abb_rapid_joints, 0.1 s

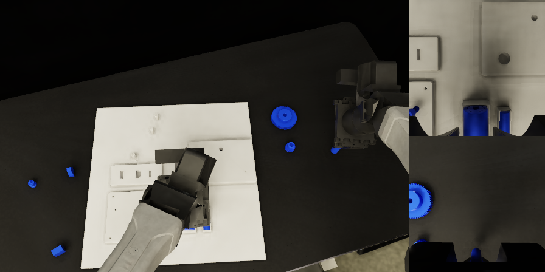R joints -20 109 81 -40 0 1, 373 -389 54, 35 -13 -93, -36 -93 0, 13. L joints -40 115 86 -42 -8 -25, 318 -15 31, 32 -10 -94, -25 -97 2, 48. Camera 146 -5 777, 42 -12 -90, -29 -96 0
T_ROB_R: MoveAbsJ [-20.5,108.5,80.6,-40.3,0.0,0.5], vmax, fine, tool0;
T_ROB_R: g_MoveTo 13.2;
T_ROB_L: MoveAbsJ [-40.2,115.5,85.7,-42.0,-7.8,-25.2], vmax, fine, tool0;
T_ROB_L: g_MoveTo 47.8;

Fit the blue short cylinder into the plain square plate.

T_ROB_R: MoveAbsJ [-15.6,102.7,86.6,-51.3,-0.5,1.4], vmax, fine, tool0;
T_ROB_R: g_MoveTo 0.0;
T_ROB_L: MoveAbsJ [-40.4,112.4,91.1,-48.6,-8.8,-25.1], vmax, fine, tool0;
T_ROB_L: g_MoveTo 47.3;
